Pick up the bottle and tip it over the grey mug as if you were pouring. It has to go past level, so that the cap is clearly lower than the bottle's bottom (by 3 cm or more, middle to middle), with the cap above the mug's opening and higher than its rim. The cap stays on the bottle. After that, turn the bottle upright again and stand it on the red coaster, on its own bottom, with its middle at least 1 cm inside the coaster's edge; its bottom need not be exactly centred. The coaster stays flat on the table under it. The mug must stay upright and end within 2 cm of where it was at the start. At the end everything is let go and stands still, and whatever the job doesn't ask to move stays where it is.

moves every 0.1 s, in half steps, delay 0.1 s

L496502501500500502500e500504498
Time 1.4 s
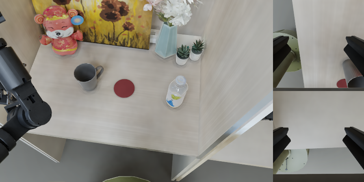C563 R606707316500600500598500480079e623670270 L398696345502600496516504599079e431655309

R496502499 L492512501501504508500e502516489
R496502499 L479524505503506518500e503534479
L469530509506508527500e503548467
L463534512509512533500e503560457
L464536516510516537500e501568445
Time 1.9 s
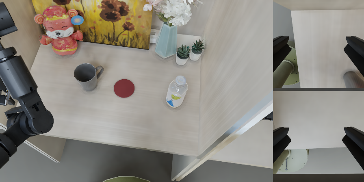C563 R606707316500600500598500480079e623670270 L390701348482598502520501598079e431664302

L471534519512522541500e500574435
L485532523515528542500e498578421
L506530523514534540500e494576412
L528530524514540536500e493572404
L556532522515546532500e490564396
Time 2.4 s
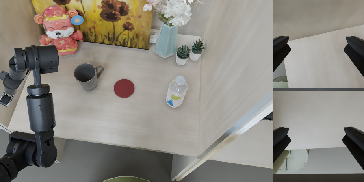C563 R606707316500600500598500480079e623670270 L387707356450583526545499589079e430682283

L585534513515550528500e488558388
L611538501512552522500e486546387
L632540487510554515500e485536389
L643542471507552509500e483528393
L647542457505550503500e484518399
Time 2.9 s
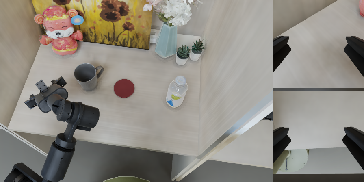C563 R606707316500600500598500480079e623670270 L416715357457568560581501559079e426694256

L643536447504546499500e485510407
L630532441501540496500e486504421
L610526442499532494500e488500435
L581518451499522496500e493498453
L550512468499512496500e495498470
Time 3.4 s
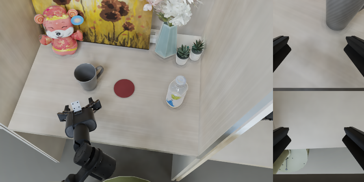C563 R606707316500600500598500480079e623670270 L446721345480566573596497529079e422696238

L520508485e498498488
L505506493
L503504493
L503504493
L503504495
L503504495
L501502496
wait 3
L511494508504504499500e498502502
L545478529516512499500e494506513
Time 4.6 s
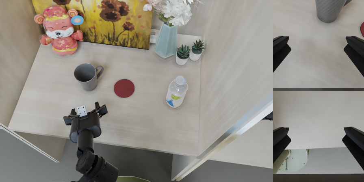C563 R606707316500600500598500480079e623670270 L450721343484566573596495526079e421697236

L593456550530522497500e488510526
L633438560540534498500e484512539
L664432551544544497500e481514548
L687438529544552497500e478514552
L697454501542556499500e476512556
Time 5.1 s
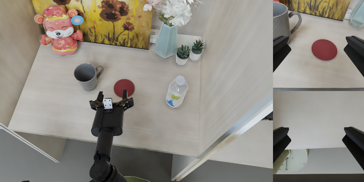C563 R606707316500600500598500480079e623670270 L488707355515537592599488489079e417699245

L687476477536558500500e475510559
L661500458529554504500e476506552
L628522451521548507500e479504548
L590528457513536506500e484502537
L551522474507522505500e491500522
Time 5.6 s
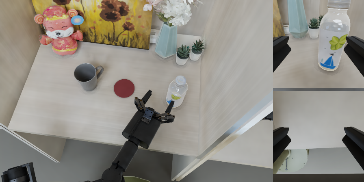C563 R606707316500600500598500480079e623670270 L527708345555516582583498445079e412701257

L517508491504508501500e495500507
hold
hold
hold
hold
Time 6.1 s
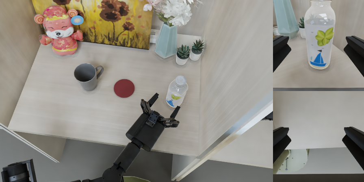C563 R606707316500600500598500480079e623670270 L529709344558515580581499442079e412701258

L509502507
L519504515
L521504519e530492485
L517504520e529492477
L516506522
L518504522
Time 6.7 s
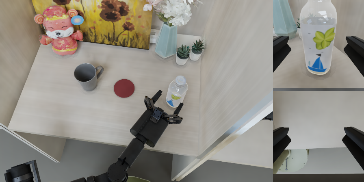C563 R606707316500600500598500480079e623670270 L534711349558516580581500442079e417699257

L510500513
L510500513e518494487
L515504518e525490492
L517506518
L510502513
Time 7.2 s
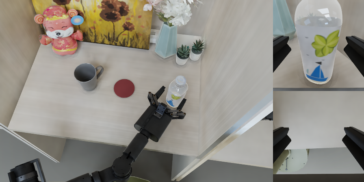C563 R606707316500600500598500480079e623670270 L537712353557515580581500442079e421697259

L508500513
L512502514
L513502516
L510502515e516492501
L507500509e514494496
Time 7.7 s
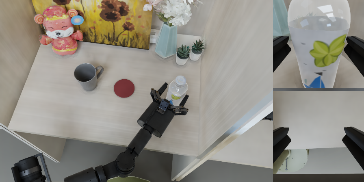C563 R606707316500600500598500480079e623670270 L540712358557515580581500442079e424696262

L505500503498500502495
L502500502498500502495
L500500500500500498490
L500500498500500498490
L500500500500500500490
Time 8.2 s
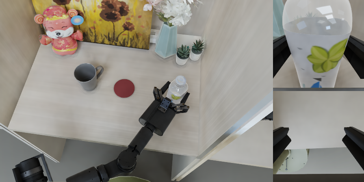C563 R606707316500600500598500480079e623670270 L541712357558516580581500442066e426695261

L500502500500500500490
L500500500500500500490
L500500500500500500490
L500500500500500500495
L500500500500500500495
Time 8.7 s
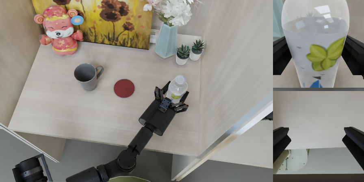C563 R606707316500600500598500480079e623670270 L540712358557516580581500442063e426695260

L500488500500500500495
L500476500500500500505
L500472500
L500472500
L500474498
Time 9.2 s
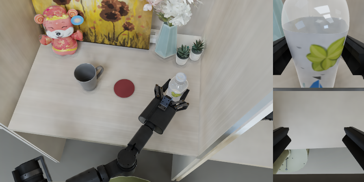C563 R606707316500600500598500480079e623670270 L540707358557516580581501442063e427695259

L500484498
Le496502511
Le496502513
hold
hold
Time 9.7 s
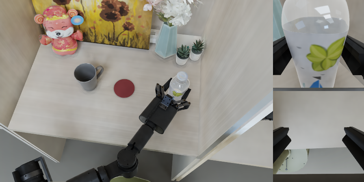C563 R606707316500600500598500480079e623670270 L541705357558516580581500441063e427695259

hold
hold
hold
L492500503495498495500e498502498
L472494513485492482500e493506491
L444490527472484464500e483510482
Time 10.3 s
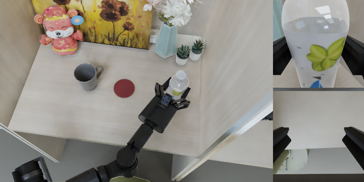C563 R606707316500600500598500480079e623670270 L538704359557516581582493444063e425696257

L413486538459476448500e475514472
L384484547454472436500e470516464
L360482552455468430500e463516459
L344482553459466430500e463514457
L337478546463468431500e463512457
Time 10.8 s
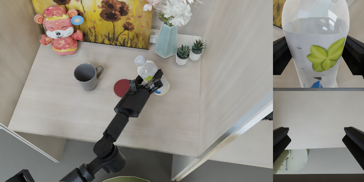C563 R606707316500600500598500480079e623670270 L506698371545519587568430480063e418699249

L342476537472470436500e463510459
L360476526479474447500e468508467
L391480517486480462500e476504473
L436488508492488477500e486502486
L476496502497496492500e493500493
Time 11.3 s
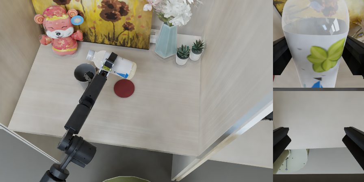C563 R606707316500600500598500480079e623670270 L474692378534517592533406505063e411701242

L496500499
hold
hold
hold
L498500500499498494500e502498498
L496498503495494481500e507496493
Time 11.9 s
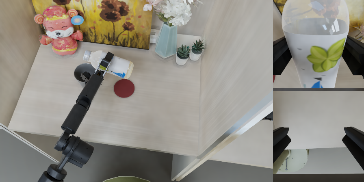C563 R606707316500600500598500480079e623670270 L473692378534518592531405507063e411700240

L490496504489492467500e515494490
L484494502485488456500e520492485
L480496501481484446500e522490482
L480496501481484446500e524490482
L480498503482484448500e522490484
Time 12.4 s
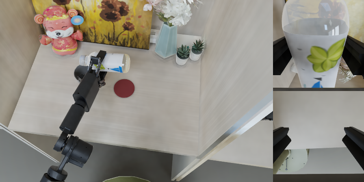C563 R606707316500600500598500480079e623670270 L469691379530517594487403522063e415699237

L480500503482486452500e520490487
L484500501488488463500e514492488
L490500500492492477500e509494491
L498500500499498494500e504498497
hold
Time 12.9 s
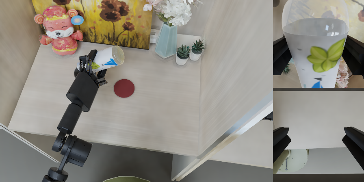C563 R606707316500600500598500480079e623670270 L466691379527518595458414528063e419697234

hold
hold
hold
L502504500501502504500e496502503
L512512498503504520500e495504507
L526524496507508541500e496504511
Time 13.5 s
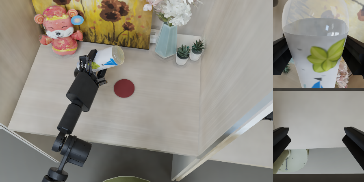C563 R606707316500600500598500480079e623670270 L467692379527518594464411528063e418697235

L534532495512514563500e494506515
L538538494516516576500e493506517
L539540492520518588500e491508520
L539538492523520596500e490508524
L535536492526522599500e490508526
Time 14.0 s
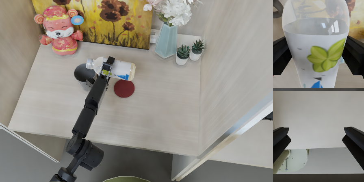C563 R606707316500600500598500480079e623670270 L477702377526524594539409512063e416699239

L531530493528522601500e490508526
L528522496529520597500e490506526
L526514496531518592500e490506524
L521510495529514582500e491504522
L519506495527512567500e491504518
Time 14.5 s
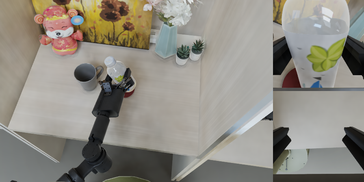C563 R606707316500600500598500480079e623670270 L485708375522520596595474483063e414700245

L514502498520510549500e492504513
L508502499511506531500e495502509
L504500499504502510500e498500502
hold
hold
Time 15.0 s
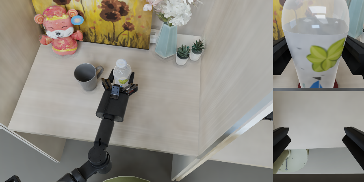C563 R606707316500600500598500480079e623670270 L487709374522516596597499477063e412701247

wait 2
L500506500
L500514498
L500512498
L500510500
L500504502502498502516e492502513
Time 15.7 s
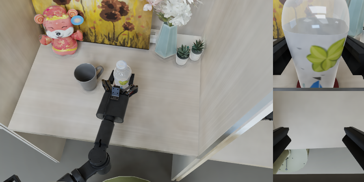C563 R606707316500600500598500480079e623670270 L487711374523516596597499477063e412701248

L500500500502500502516e494502511
L498500500500500500513
L498502500500500500505
hold
hold
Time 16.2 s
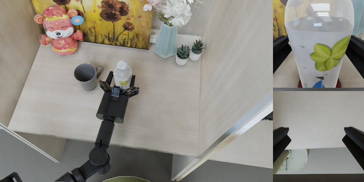C563 R606707316500600500598500480079e623670270 L486712375522515596598501478076e411701249

hold
L498498488
L494496477
L494496473
L494498477
L494496477
L494494475e485504492
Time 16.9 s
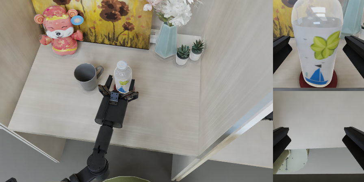C563 R606707316500600500598500480079e623670270 L485710368522515596597500478076e409702245

L494496475e485504494
L495496479
L497492478
L496488476
L494486477
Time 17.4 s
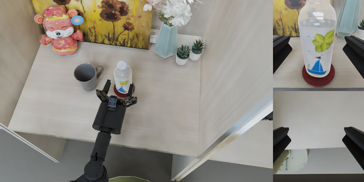C563 R606707316500600500598500480079e623670270 L484708362522515596597500478076e406702241

L495488481
L496484488e494502499
L499476492e499502504
L499472494
L499478494
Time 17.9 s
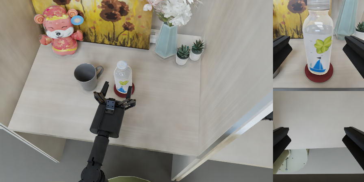C563 R606707316500600500598500480079e623670270 L483702359522515596597501477076e405702239

L499490496
hold
hold
hold
hold
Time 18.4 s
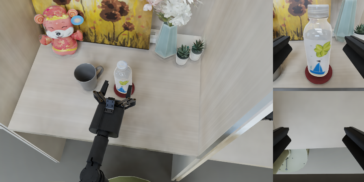C563 R606707316500600500598500480079e623670270 L483701358522515596597501477076e406702238

hold
hold
hold
hold
hold
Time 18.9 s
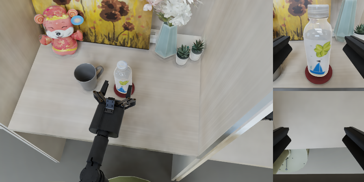C563 R606707316500600500598500480079e623670270 L483701358522515596597501477076e406702238

hold
hold
hold
hold
